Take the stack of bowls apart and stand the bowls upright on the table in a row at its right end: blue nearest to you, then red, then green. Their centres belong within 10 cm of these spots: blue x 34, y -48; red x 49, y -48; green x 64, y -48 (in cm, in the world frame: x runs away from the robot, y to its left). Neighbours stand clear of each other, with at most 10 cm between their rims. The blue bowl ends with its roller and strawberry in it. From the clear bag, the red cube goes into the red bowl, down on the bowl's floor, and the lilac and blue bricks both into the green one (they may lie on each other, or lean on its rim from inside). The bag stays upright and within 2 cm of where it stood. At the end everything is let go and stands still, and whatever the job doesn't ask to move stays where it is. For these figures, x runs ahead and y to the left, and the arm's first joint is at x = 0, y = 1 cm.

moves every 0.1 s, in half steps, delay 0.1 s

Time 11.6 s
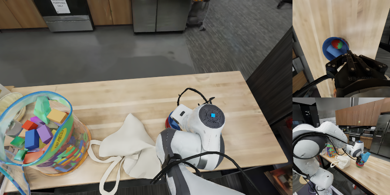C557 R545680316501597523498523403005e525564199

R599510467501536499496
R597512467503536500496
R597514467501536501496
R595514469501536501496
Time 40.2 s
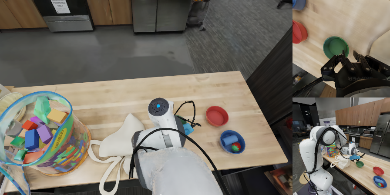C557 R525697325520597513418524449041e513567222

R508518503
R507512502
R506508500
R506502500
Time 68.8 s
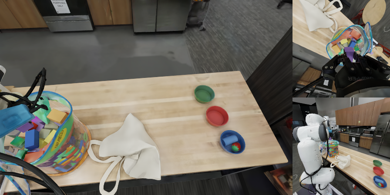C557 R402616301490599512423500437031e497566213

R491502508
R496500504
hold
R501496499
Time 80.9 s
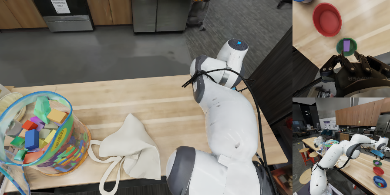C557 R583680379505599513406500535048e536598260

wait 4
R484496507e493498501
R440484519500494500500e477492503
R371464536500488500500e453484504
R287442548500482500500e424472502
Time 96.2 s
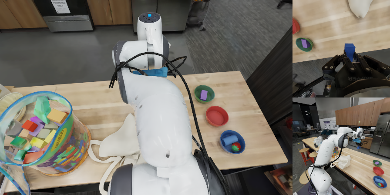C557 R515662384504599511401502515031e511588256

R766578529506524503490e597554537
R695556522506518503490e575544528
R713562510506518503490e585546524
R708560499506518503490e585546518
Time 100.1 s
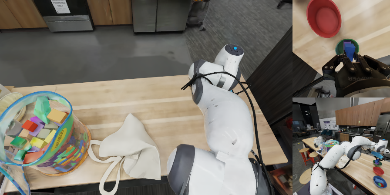C557 R583689380504599513407500536031e537602262

R506528509
R506520509
R506514509503500497518
R506512509503500497518
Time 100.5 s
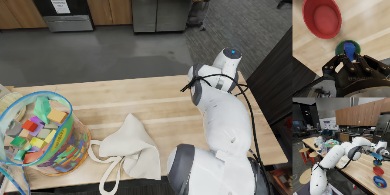C557 R583692380504599513407500536031e537602262

R506510509501500499518
R507508507501500499511
R507508507
R507508507
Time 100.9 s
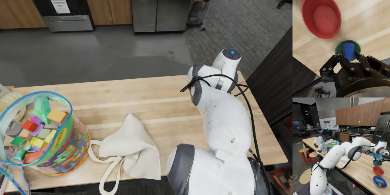C557 R583692380505599513407500536049e537603262

R507508507
R506506506
R506504506
R504500504
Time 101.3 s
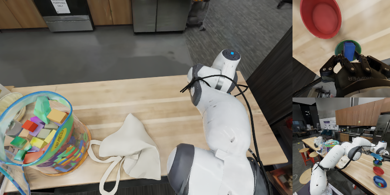C557 R583694381505599514407500536048e538603263

R504498504
R503498503
R503484503
R501470501
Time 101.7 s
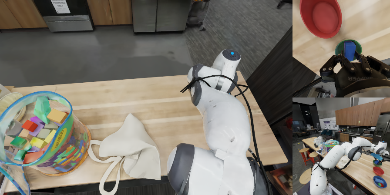C557 R584693381505599514407500536048e538603263

R500454500
R497442494
R494436489
R493430484
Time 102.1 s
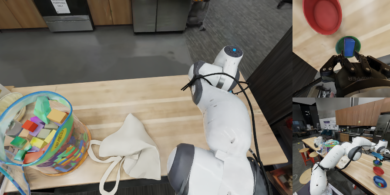C557 R585687383506599516407500536048e538603263

R492446483
R493464482
R493482482
R493492482
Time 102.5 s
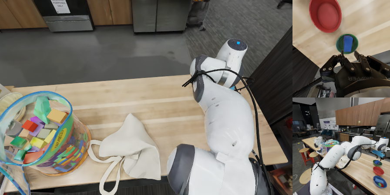C557 R585681384506599516407500536048e537602262

R493494482
R493494482
R495492483
R496492487
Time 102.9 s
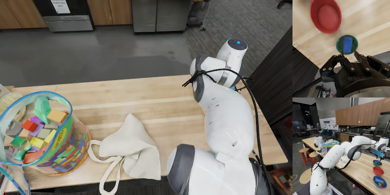C557 R584681382505599514407500536048e537602262

R496494490
R496498493
R497502494
R499504496
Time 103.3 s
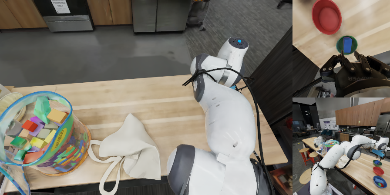C557 R584680382505599514407500536048e537601261

R499504499
R500502500
hold
hold
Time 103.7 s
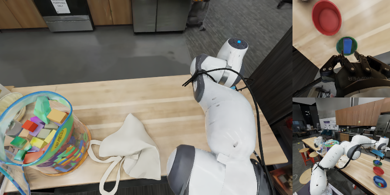C557 R584681381505599513407500536048e537600261

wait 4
R487496507501496499500e493498501
R445484520501488499500e479496504
R378468538500476500500e457490508
R300446552500460500500e431484509
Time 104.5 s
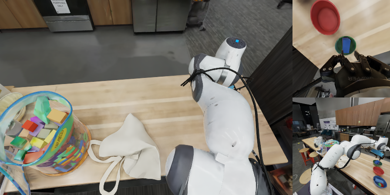C557 R574678385505599515405500531048e532599262

R225426556497446500500e405478509
R285440534497456500500e426482505
R249426524497446500500e417482500
R209414505497436500500e407480493
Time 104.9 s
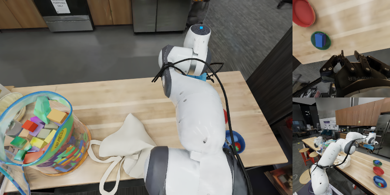C557 R539669392502599516401500511048e521596262

R278434496494448500500e429488496
R215418476494438500500e410484487
R170402445497426500500e397482477
R247424453497440500500e421488482
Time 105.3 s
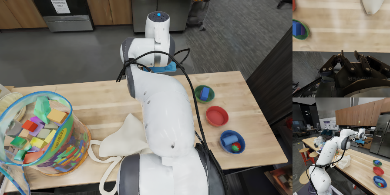C557 R495657390498599515402501482048e507592259

R203410415497432500500e408484469
R313440437496450501500e445492481
R265424399497438500500e431490469
R220408356497426500500e419486454
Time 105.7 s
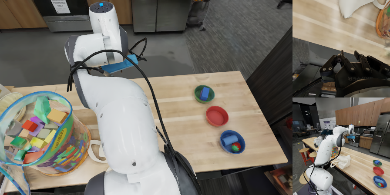C557 R449644375494599514413501452048e492588252

R278426378496440501500e435490465
R253412338496434501500e430488451
R263410314496430501500e433486445
R332434359496444501500e452492463
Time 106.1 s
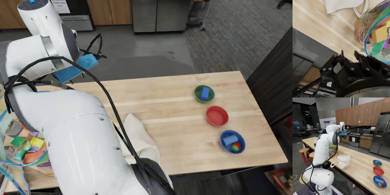C557 R415633354491599512429502430048e484586245

R330430336497442503500e453490454
R347432331496442501500e458490454
R355432323496442501500e460492453
R375438337496448501500e465494459
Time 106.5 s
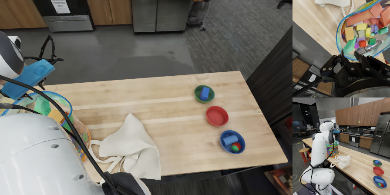C557 R389623328489599509449502414048e477583237

R417456383496460501500e476498473
R458476440496474501500e486502491
R488492481494484503500
R499498501494488503500
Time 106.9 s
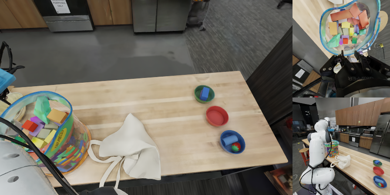C557 R378617313487599508461503408048e474581232

R500500503494490503500
R497500500494490503500
R494500497494490503500
R493500496494492503500
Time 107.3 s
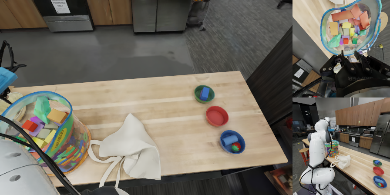C557 R379617314487599507463501407048e474581232

R493498498496494501500
R493500501
R491502503
R491502503
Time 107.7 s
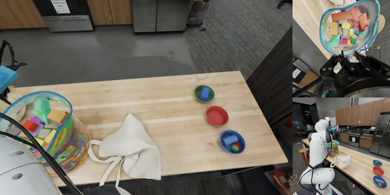C557 R379617313486599505465500406048e474582233

R496502501
hold
hold
hold
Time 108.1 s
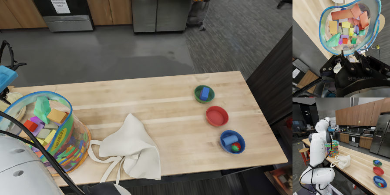C557 R378617314486599505465500406048e473583234

hold
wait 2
R501528499500502500512
R501556501500502500512
R500584503500502500510
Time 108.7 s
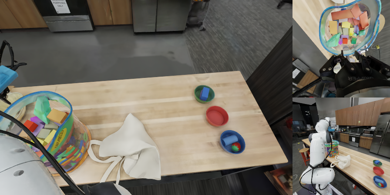C557 R378621314487599504465499406060e473583234

R501598501
R507602499
R511600494
R514590492
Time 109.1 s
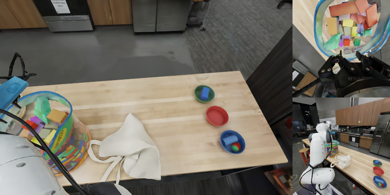C557 R376636316487599504464499407060e473583233

R516578487
R516556487
R516546487
R514536489
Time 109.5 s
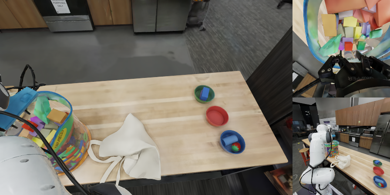C557 R376646316488599504464499407060e474582233

R514532489
R513524490
R513520490
R511518492
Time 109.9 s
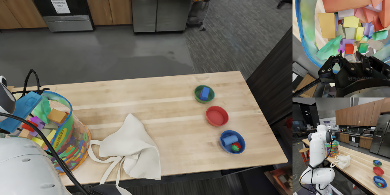C557 R377650315488599504464499407060e474582233

R511518492
R510518493
R510518493
R510514493
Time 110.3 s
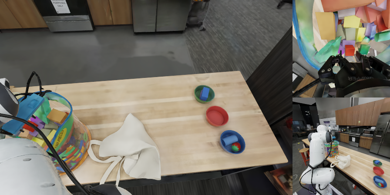C557 R377653315488599504464499407060e474581232

R510508493
R509502492
R507500493
R507498493
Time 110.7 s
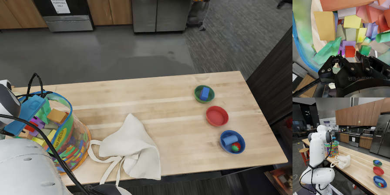C557 R377654315487599504464499407060e475581232

R509500492
R509502492
R509504494
R504504499
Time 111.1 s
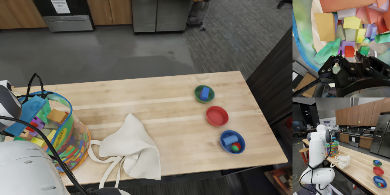C557 R378654314486599505465500406060e476580231

hold
R497502503
R497500503
R497500503
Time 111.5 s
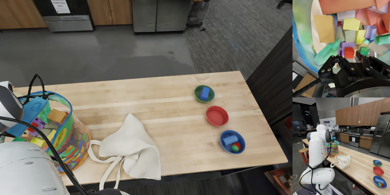C557 R378654314486599505465500406060e477579231

R497500503
R497500503
R497500503
R497500503
R497500503
R497500503
R497500503
R497500503
R497500503
R497500503
R497500503
R497502503
R497502503
R499504501
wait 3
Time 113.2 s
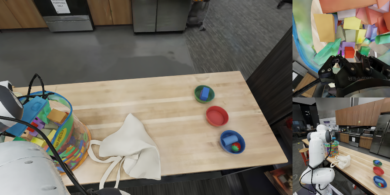C557 R378654314486599505465500406060e476580231

R501498499500500500460
R501498499500500500460
R501498499500500500460
R501498499500500500460
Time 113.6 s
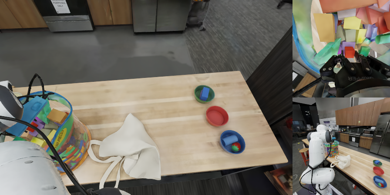C557 R378654315486599505465500406039e476580231

R501500499500500500461
R501500499500500500469
R501500499500500500470
R501500499500500500470
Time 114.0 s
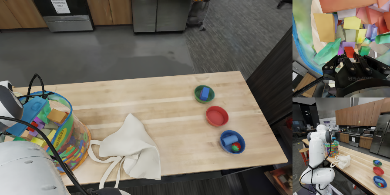C557 R378654315486599505465500406031e476580231

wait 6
R501486499
R501472499
R501446499
R503424497
R504394496
R504372496
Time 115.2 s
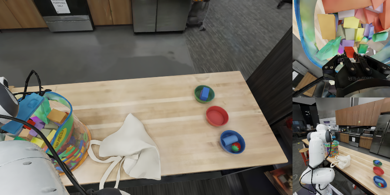C557 R378646315485599505465500406031e476579231

R504358496
R501354499
R501372501
R497394506
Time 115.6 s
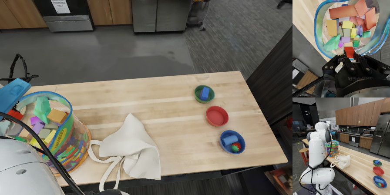C557 R379624313485599505466500406031e476579231

R491440511
R487476513
R486502514
R490508513
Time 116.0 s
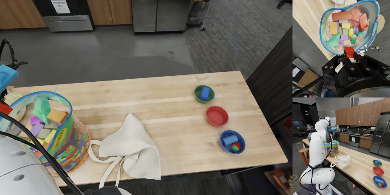C557 R379616313485599505467500406031e475581232

R493506510
R496502507
R497500506
R499500504
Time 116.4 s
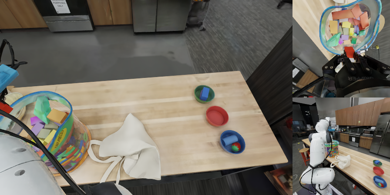C557 R378617314486599504466499406031e473583234

hold
hold
hold
hold
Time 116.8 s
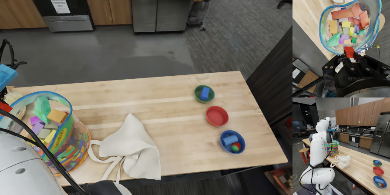C557 R378617315486599505465499407031e473584235

hold
R510504510501502499490e504496499
R532514539501510499490e513496507
R568528582501520499490e525496517
R616548630501534499490e542494529
R666570673500546500490e560492539
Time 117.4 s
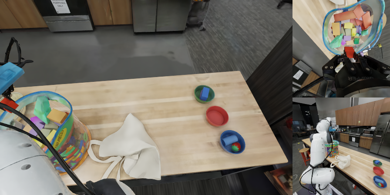C557 R385619323487599506457500410031e475584237

R718588701501558501490e579488543
R666568645501544501490e562488529
R699576641501550501490e572484525
R740584638501560501490e585482521
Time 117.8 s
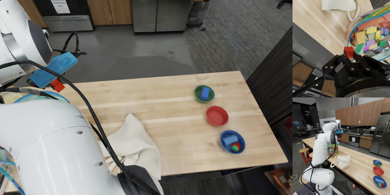C557 R420631354491599509431500427031e485585245

R690566600501546501490e568482509
R752582604501554501490e585478510
R803592593503566503490e599476504
R735572561503552503490e578476494
